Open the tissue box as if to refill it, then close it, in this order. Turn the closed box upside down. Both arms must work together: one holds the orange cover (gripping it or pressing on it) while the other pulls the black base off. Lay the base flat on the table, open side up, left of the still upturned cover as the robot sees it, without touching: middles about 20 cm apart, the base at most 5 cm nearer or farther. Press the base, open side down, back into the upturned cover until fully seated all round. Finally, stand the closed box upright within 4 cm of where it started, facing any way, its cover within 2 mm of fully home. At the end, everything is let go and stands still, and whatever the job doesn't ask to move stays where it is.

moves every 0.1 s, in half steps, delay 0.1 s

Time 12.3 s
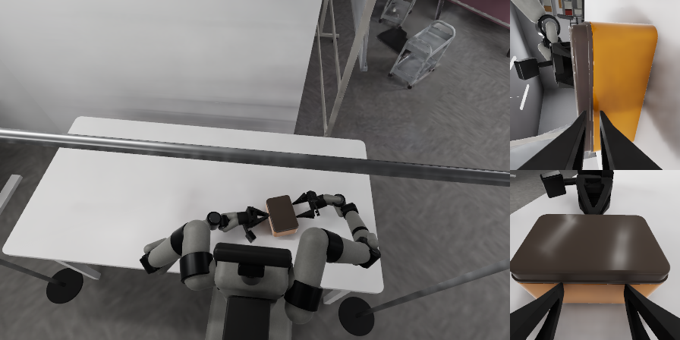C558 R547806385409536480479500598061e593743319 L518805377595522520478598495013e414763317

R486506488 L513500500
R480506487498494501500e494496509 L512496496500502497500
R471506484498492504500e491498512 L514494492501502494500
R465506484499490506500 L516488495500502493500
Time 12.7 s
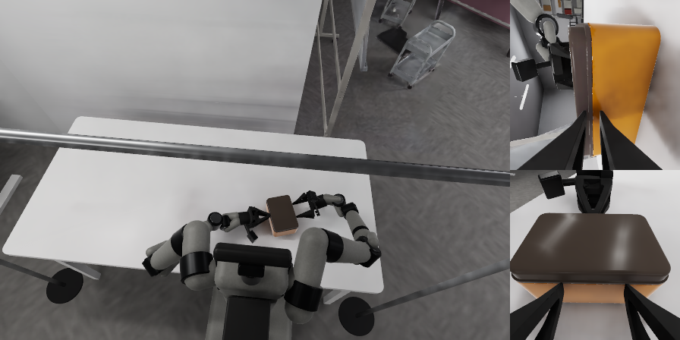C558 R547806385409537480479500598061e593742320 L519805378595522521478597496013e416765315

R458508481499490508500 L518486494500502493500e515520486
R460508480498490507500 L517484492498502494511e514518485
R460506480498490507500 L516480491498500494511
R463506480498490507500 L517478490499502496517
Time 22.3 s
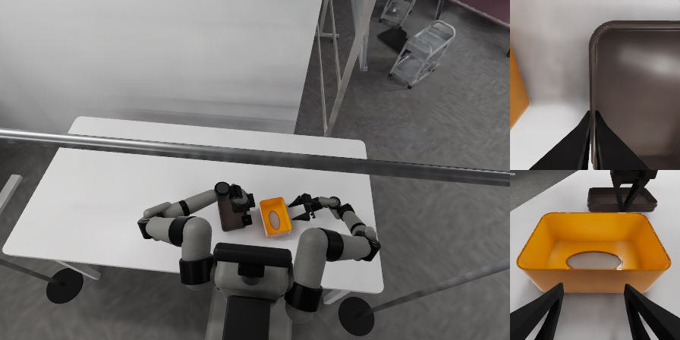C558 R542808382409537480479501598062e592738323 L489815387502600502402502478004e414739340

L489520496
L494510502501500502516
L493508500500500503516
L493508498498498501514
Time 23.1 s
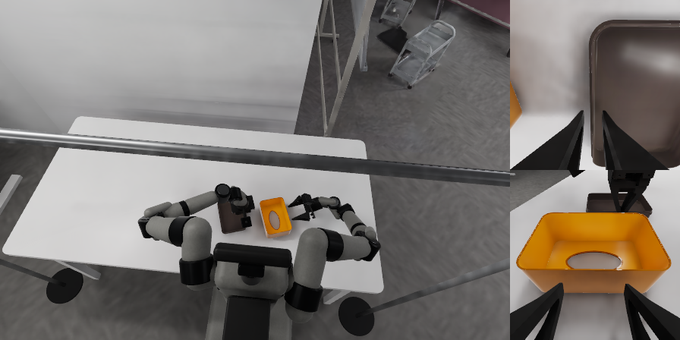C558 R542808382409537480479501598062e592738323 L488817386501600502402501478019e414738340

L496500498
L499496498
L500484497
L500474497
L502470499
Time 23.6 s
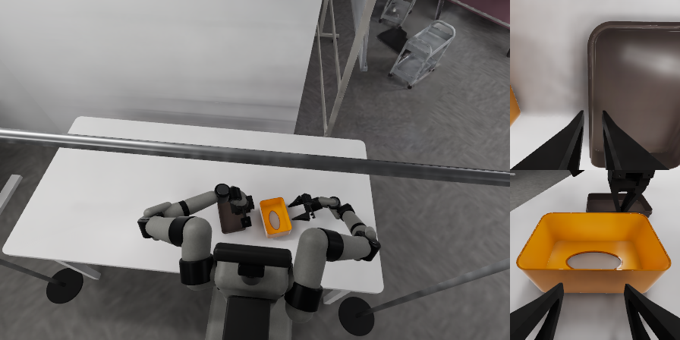C558 R542808382409537480479501598062e592738323 L488817386501600501403501477019e414738340

L500474500
L500484500
L498492501
L501494502
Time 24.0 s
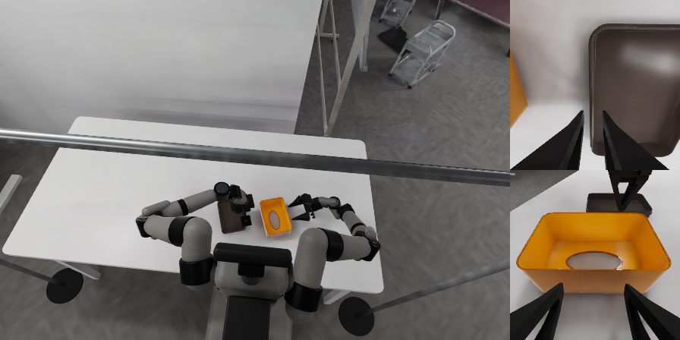C558 R542808382409537480479500598062e592738323 L488813386501600501403501478019e413736340

L501494502
L501494502
L501494502
L503496500
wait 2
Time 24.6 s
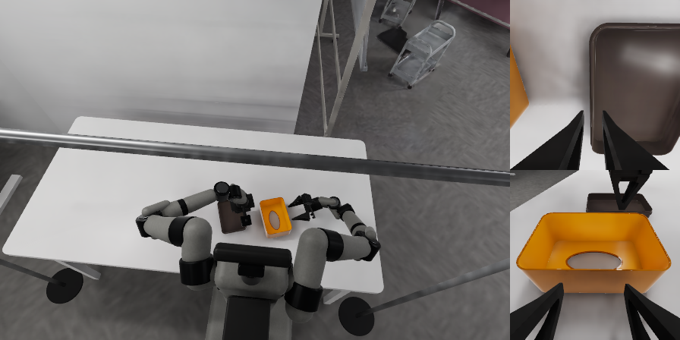C558 R542808382409537480479500598062e592738323 L488813386501600501403501477019e413736340

hold
L502514499497500500500
L504526499
L501532502
L500530497
L499520498498502501481
L498514497498502501481
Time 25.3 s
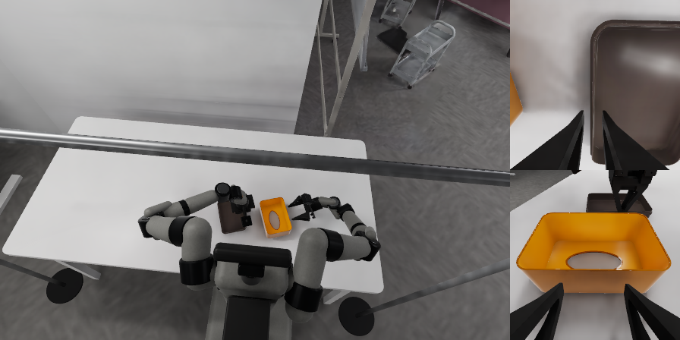C558 R542808382409537480479500598062e592738323 L488817387500600500403500477013e415738341

L498510497498502501492
L496510498
L496510498
L496510498
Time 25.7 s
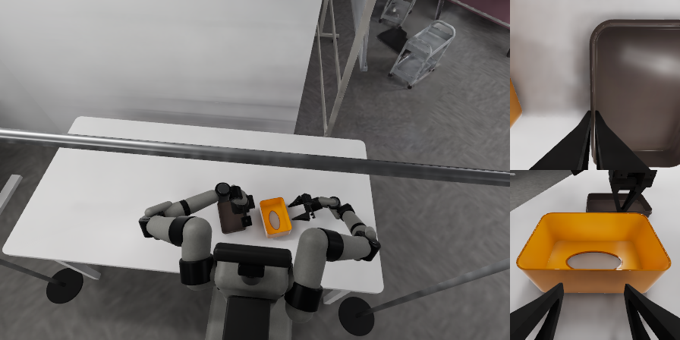C558 R542808382409537480479500598062e592738323 L488817387500600500403500478004e415739341

L496508498
L496508498
L496508498
L497508500
L496508501
L494508499
L494508499
L494508499
L494500499
L494490499
L506446498502498496497
L516402498501500492497
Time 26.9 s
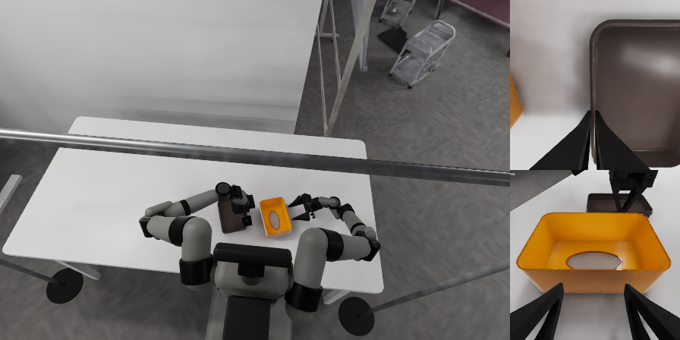C558 R542808382409537480479500598062e592738323 L489816386501600499403501477004e415737341

L540374503508502471497
L551374512514500452497e460438483
L560392500513500445497e463450478
L564402499513500445497
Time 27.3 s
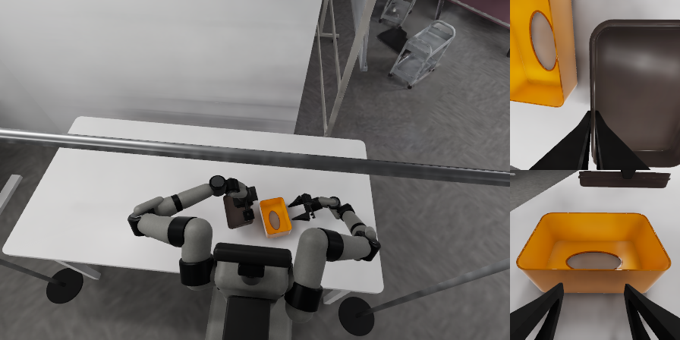C558 R542808382409537480479500598062e592738323 L497794386525597504405525479004e409729339

L577410499513500445497
L582422493512500443497
L584436489511500444497
L583442490512500443497e506524498
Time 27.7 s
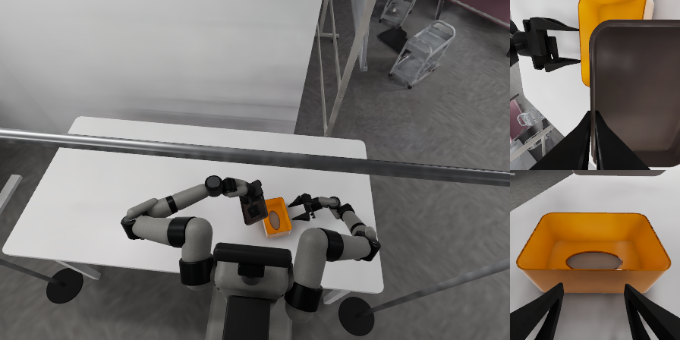C558 R542808382409537480479500598062e592738323 L512778386560579513423561482004e406728336

L581454491512500443497e513536500
L582462486512502443497
L572478489512500443497
L563488487509500443496
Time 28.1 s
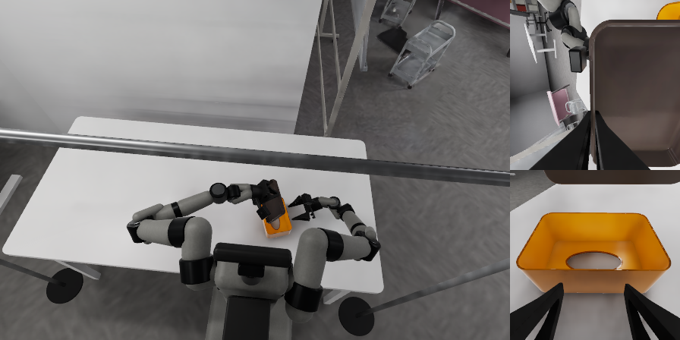C558 R542808382409537480479500598062e592738323 L528768386586548519453588490004e409737335

L550498487509502443496
L542502486512502443497e542576483
L528510487508502451496e538566481
L518512487507502460497
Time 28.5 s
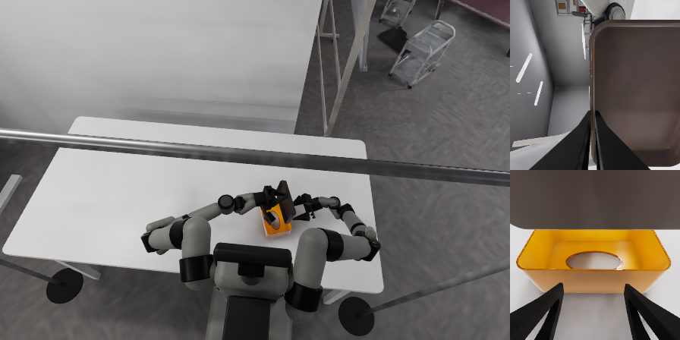C558 R542808382409537480479500598062e592738323 L536769384597511522490599498004e416752332

L517516490505502474497
L518520501504500485497
L514506502503500490497e525532486
L507492500e513522488
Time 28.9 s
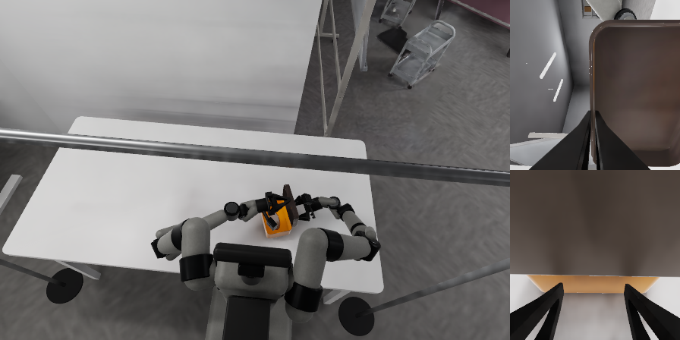C558 R542808382409537480479500598062e592738323 L539774383598495521505600500004e422761329

L503492498
L504488495
L503486498
L503486498
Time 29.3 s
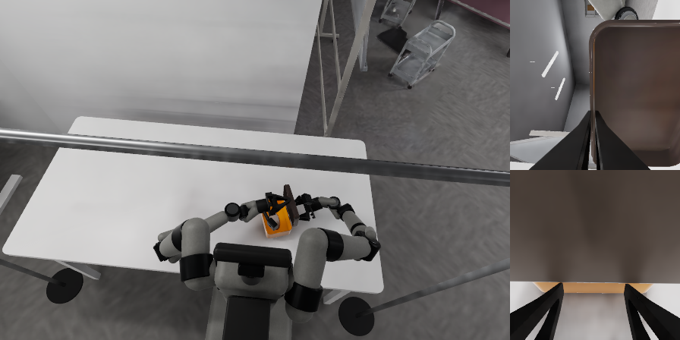C558 R542808382409537480479500598062e592738323 L539775383597493522507600500004e423763328

L502490499
L503494500
hold
hold
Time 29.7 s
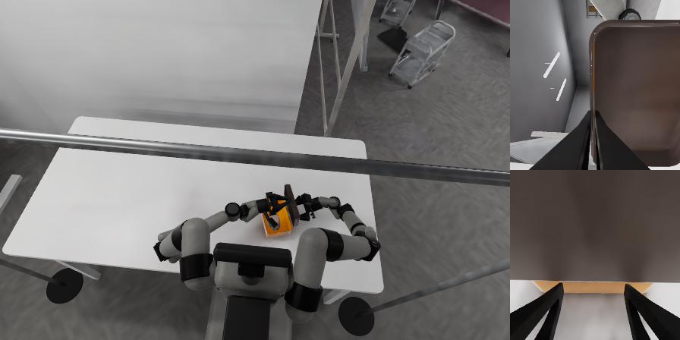C558 R542808382409537480479500598062e592738323 L540773383597492521508600501004e423763328

hold
hold
L492512496
L488524491
L490524493
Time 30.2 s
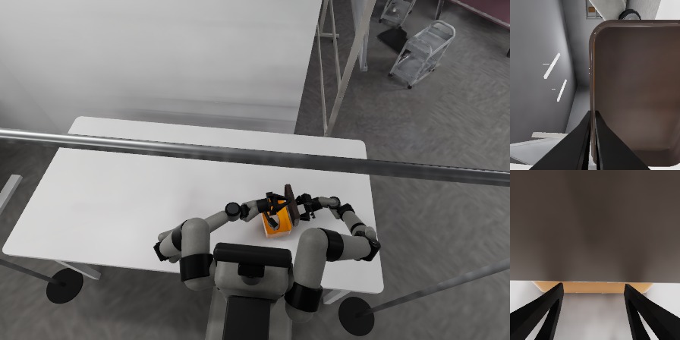C558 R542808382409537480479500598062e592738323 L540773382598492521508600502004e423764327

L493524498e508524474
L496518501e512528473
L499516498
L504514489497502502497
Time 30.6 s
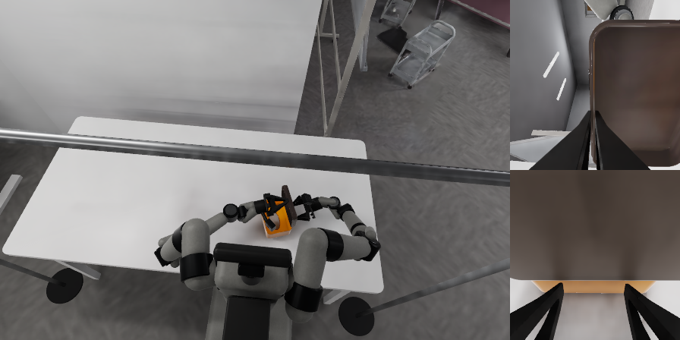C558 R542808382409537480479500598062e592738323 L538777383597493522507600502004e424767324

L500522493496500505497
L496526495496500505497e509518478
L498526497496500505497e511522474
L499526496495498506497
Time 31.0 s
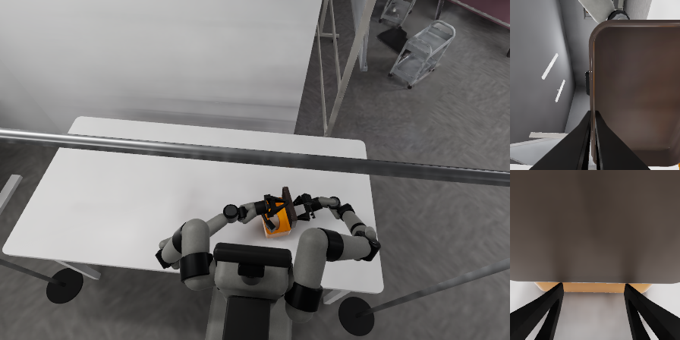C558 R542808382409537480479500598062e592738323 L538778382598494521506600502004e425768323

L499520496496500505497
L498520494
L496520495
L496520495
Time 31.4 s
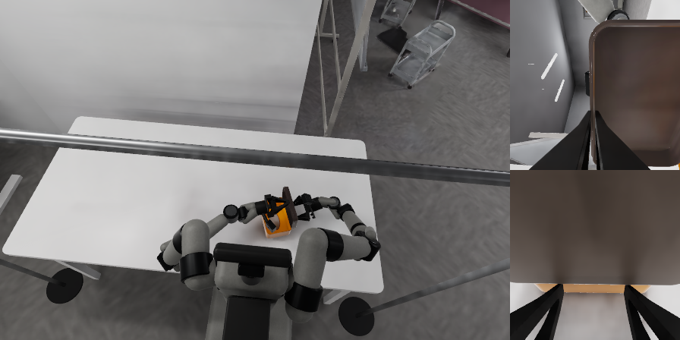C558 R542808382409537480479500598062e592738323 L538778382598494521506600501004e426769321

L496520495
L496520495
L498518497
R496500498 L491526494495500506514
R491500494 L485532494494500509506
R491502494500498500500 L468536487496500511508
R489498496 L456534478496500511500e469496468
R492500496 L446540478494500512505e465494464
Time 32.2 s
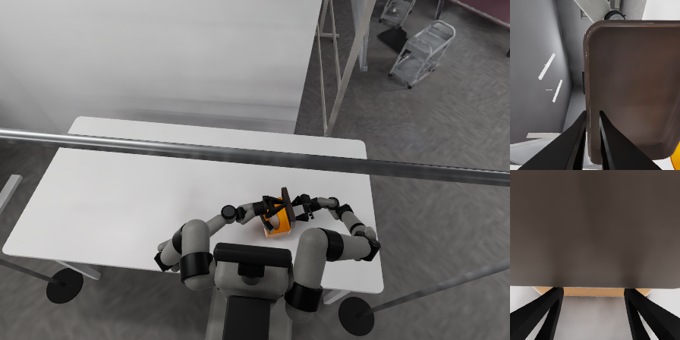C558 R541808382409537480479500598062e592738323 L535780381598497521503600501014e423768320

R491500494 L446546478494500512500
R491500494500498500500 L448546481494500515500
R488502491 L448546481492500516500
R490502493498496501500 L454546485493500520500
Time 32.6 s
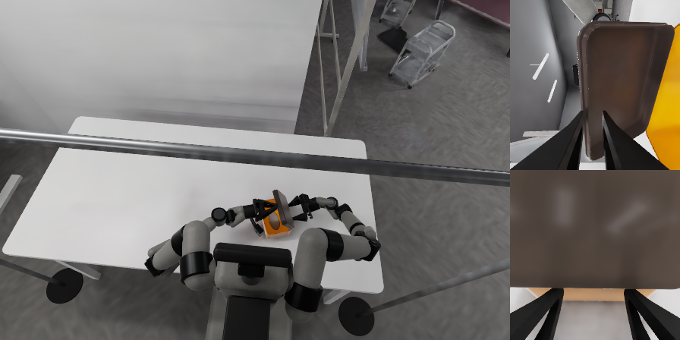C558 R539808382409537480479500598062e592738323 L525784379598502521498600500019e416765315

R487502492 L459546486494500525500e470480483
R488500494 L466544488493500530500e472478489
R486500495 L470544487490500533500
R488500494 L476540491490500530500
